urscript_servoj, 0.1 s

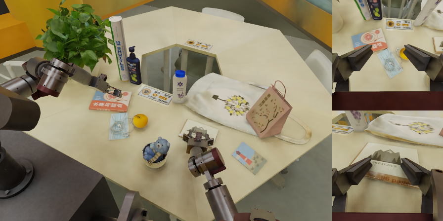R joints 130 -77 -123 -80 2 58 37, 572 -154 18, 81 22 -55, 26 -97 0, 68. L joints 11 72 -23 -112 -49 116 -97, 474 250 203, 57 4 -82, 7 -100 0, 71. Camera -93 -320 897, 61 32 -73, 46 -89 0
servoj([2.2765, -1.3526, -2.1392, -1.3996, 0.0376, 1.0105, 0.6496]) # right
rq_move(46) # right
servoj([0.1965, 1.2532, -0.3943, -1.9541, -0.8539, 2.0221, -1.6916]) # left
rq_move(36) # left

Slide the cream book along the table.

servoj([2.2521, -1.3561, -2.1293, -1.4496, 0.0314, 1.0708, 0.6524]) # right
rq_move(50) # right
rq_move(41) # left
